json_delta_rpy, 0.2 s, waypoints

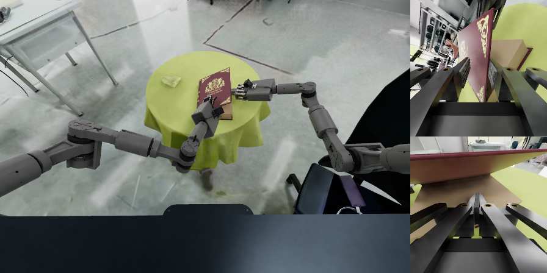R 667 -103 57, 37 83 -41, 92 -40 0, 0. L 569 -37 91, 87 -26 -41, -49 -42 -76, 30. Base. Camera 63 0 656, 52 1 -85, 0 -100 -2

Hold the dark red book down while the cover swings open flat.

{"right": {"position": {"x": -0.5, "y": -0.4, "z": -2.7}, "rotation": {"roll": -0.4, "pitch": 0.1, "yaw": 0.0}}, "left": {"position": {"x": -0.1, "y": 5.2, "z": 10.2}, "rotation": {"roll": -7.3, "pitch": 2.3, "yaw": 3.2}, "grip": 0.40}}
